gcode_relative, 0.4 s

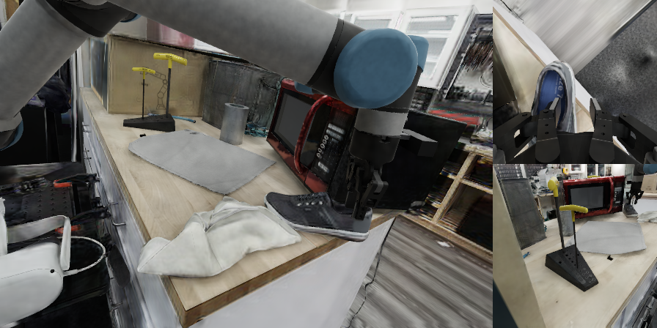R 699 -416 87, 8 -7 -99, -67 -74 -1, 38. Camera 240 -592 301, 61 70 -37, 79 -58 18

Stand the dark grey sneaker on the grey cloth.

G91 G1 X1.1 Y-0.6 Z-11.5 A0.0 B0.0 C0.0 S37.8
